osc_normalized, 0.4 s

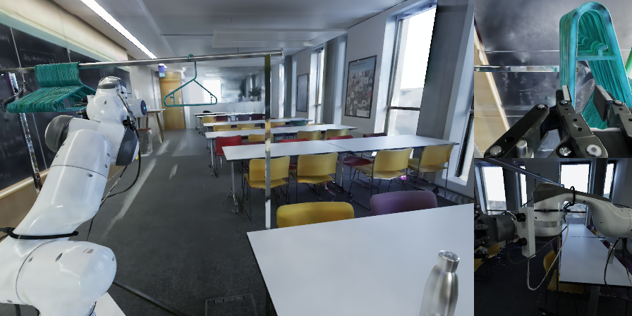R 314 788 649, -52 85 1, 1 -1 100, 31. Camera -33 -526 670, 72 65 -25, 66 -75 -4

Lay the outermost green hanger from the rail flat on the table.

[-0.002, 0.000, -0.002, 0.000, 0.000, 0.000, 0.28]
